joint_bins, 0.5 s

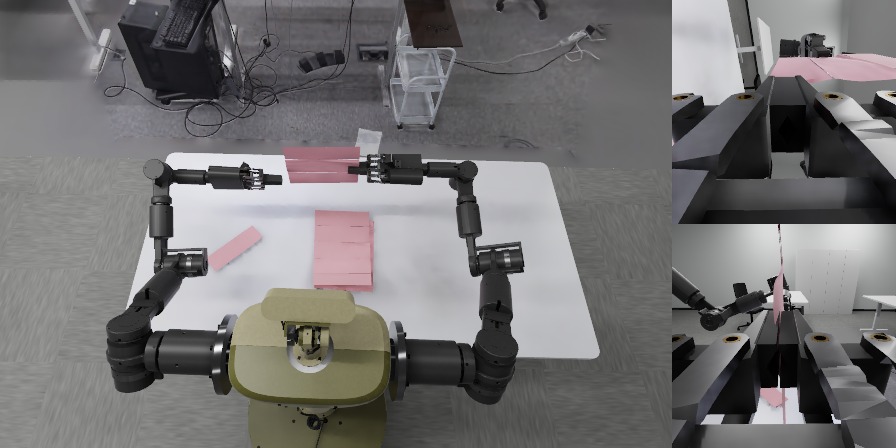R joints -33 72 69 -48 118 89 -81, 545 -84 421, -3 100 1, 100 3 2, 1. L joints -135 -88 86 -67 -89 94 -17, 539 144 351, 2 -100 -3, -8 -3 100, 0. Camera -142 -41 1379, 46 0 -89, 4 -100 2

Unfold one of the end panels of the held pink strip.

122 126 128 121 129 126 128 0 136 127 126 119 128 129 134 0
